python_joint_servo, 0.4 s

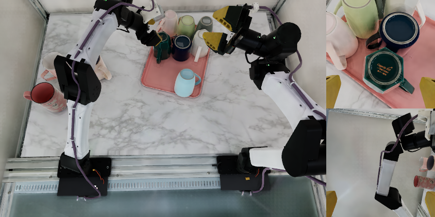R joints 3 83 53 48 -67 98, 362 -135 351, 35 93 12, 17 6 -98, 93. L joints -19 139 136 -56 34 44, 512 24 153, 21 -67 -71, -95 -30 1, 82. Camera -34 7 810, 32 -1 -95, -2 -100 0
right.servo_j([0.058, 1.450, 0.926, 0.838, -1.162, 1.714])
right.gripper.move(0.093)
left.servo_j([-0.326, 2.434, 2.375, -0.980, 0.592, 0.761])
left.gripper.move(0.082)

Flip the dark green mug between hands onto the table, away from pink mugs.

left.servo_j([-0.359, 2.442, 2.219, -0.772, 0.573, 0.719])
left.gripper.move(0.083)
